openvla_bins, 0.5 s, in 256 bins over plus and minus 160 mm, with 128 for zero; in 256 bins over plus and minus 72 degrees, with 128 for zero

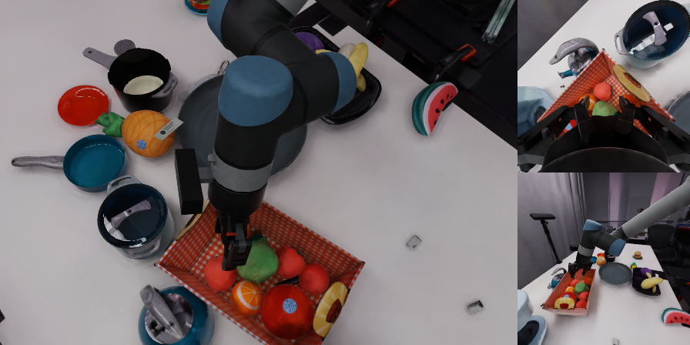R -50 108 670, -17 71 69, -22 -71 67, 60. Camera 753, 0 -45 -89

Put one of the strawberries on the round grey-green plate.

122 151 150 128 128 129 180
